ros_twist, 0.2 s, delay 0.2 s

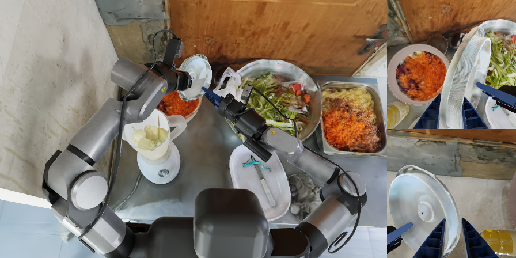R 514 16 355, 63 78 2, 10 -6 -99, 21. L 513 95 436, 53 -29 -80, -26 -95 17, 24. Camera 47 52 1261, 34 0 -94, 3 -100 1

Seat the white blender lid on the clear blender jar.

right_twist: {linear: {x: -0.058, y: -0.071, z: -0.002}, angular: {x: 0.00, y: 0.00, z: 0.00}}
right_gripper: {position: 0.034}
left_twist: {linear: {x: 0.000, y: 0.000, z: 0.000}, angular: {x: 0.00, y: 0.00, z: 0.00}}
left_gripper: {position: 0.000}
